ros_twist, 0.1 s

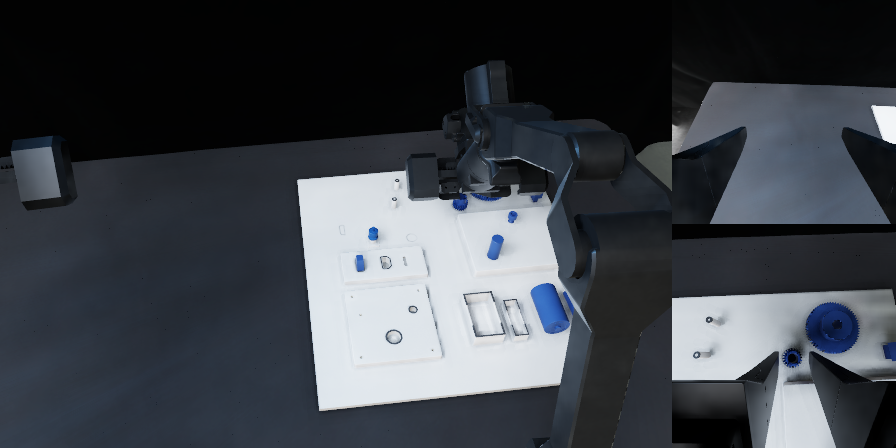R 469 -293 49, 49 -5 -87, -9 -100 1, 28. L 352 254 275, 76 1 -65, 2 -100 0, 86. Camera -117 -21 701, 64 -9 -76, -15 -99 -1

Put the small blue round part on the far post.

right_twist: {linear: {x: 0.005, y: -0.001, z: -0.023}, angular: {x: 0.00, y: 0.00, z: 0.00}}
right_gripper: {position: 0.029}
left_twist: {linear: {x: 0.000, y: 0.000, z: 0.000}, angular: {x: 0.00, y: 0.00, z: 0.00}}
left_gripper: {position: 0.086}
